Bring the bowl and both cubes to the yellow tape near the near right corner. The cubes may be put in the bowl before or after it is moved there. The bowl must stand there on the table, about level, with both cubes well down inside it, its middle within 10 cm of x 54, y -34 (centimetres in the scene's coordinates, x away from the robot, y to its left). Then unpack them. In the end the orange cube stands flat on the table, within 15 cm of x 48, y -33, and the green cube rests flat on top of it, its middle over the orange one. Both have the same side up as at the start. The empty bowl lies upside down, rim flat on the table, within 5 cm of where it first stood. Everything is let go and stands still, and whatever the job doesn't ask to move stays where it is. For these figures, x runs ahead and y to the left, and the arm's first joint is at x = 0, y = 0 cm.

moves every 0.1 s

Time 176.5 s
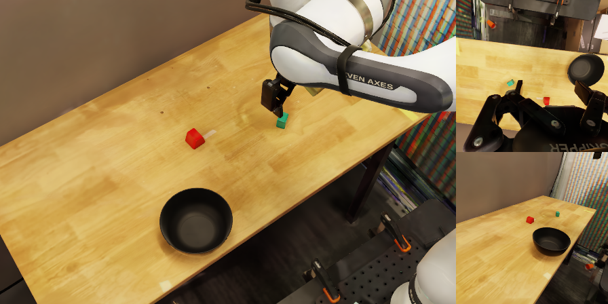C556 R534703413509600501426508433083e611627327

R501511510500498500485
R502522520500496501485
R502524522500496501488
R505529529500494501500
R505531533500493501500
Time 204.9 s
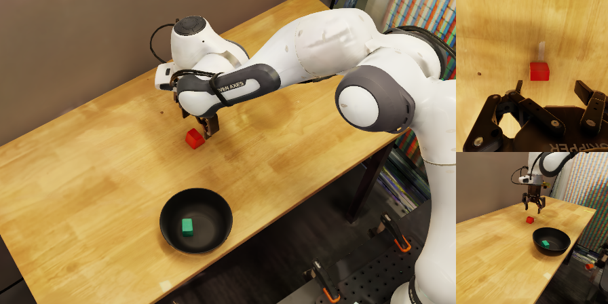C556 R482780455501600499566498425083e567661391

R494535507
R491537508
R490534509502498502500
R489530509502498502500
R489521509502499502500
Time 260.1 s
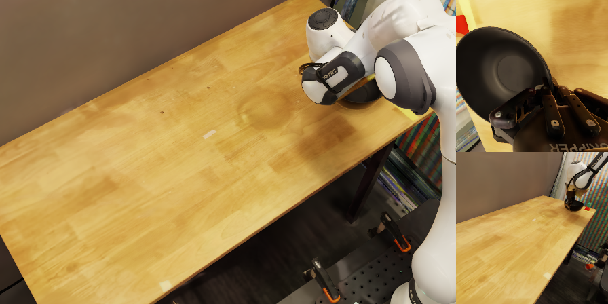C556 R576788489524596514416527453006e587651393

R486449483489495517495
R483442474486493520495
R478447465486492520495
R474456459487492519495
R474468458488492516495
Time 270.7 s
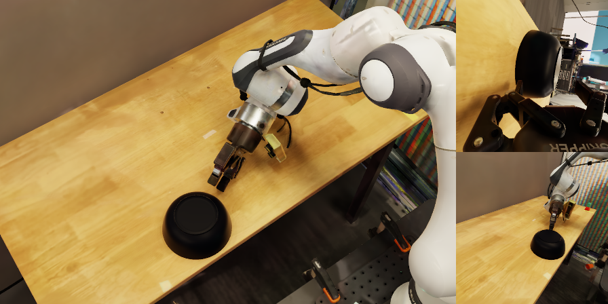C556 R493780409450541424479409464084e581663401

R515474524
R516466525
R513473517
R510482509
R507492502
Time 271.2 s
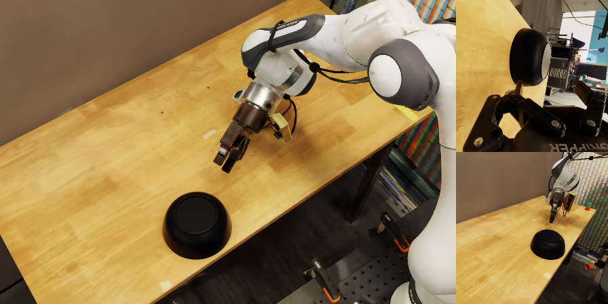C556 R496771417450540423480408465084e584661401

R505498498
R505500498
R504500498
R502499499
hold
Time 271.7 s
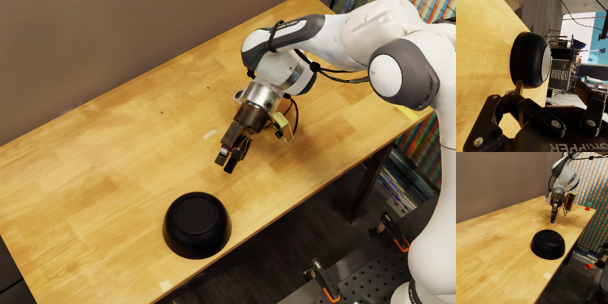C556 R497772416452541422478409466084e585661401

hold
hold
hold
hold
hold
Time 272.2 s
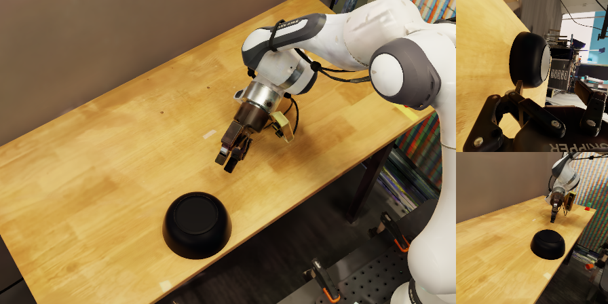C556 R497771416452540422478409466084e585661401

hold
hold
hold
hold
hold
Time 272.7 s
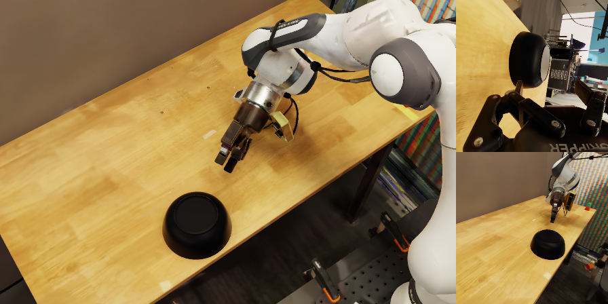C556 R497771416452540422478409466084e585661401

hold
hold
hold
hold
hold
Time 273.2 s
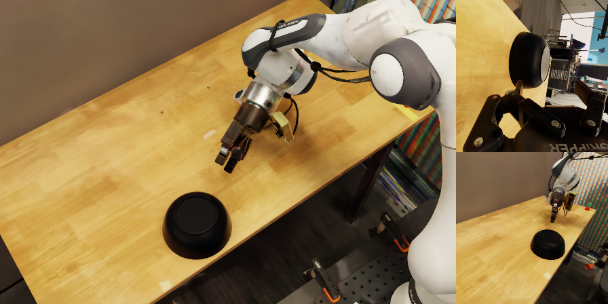C556 R497771416452540422478409466084e585661401

done
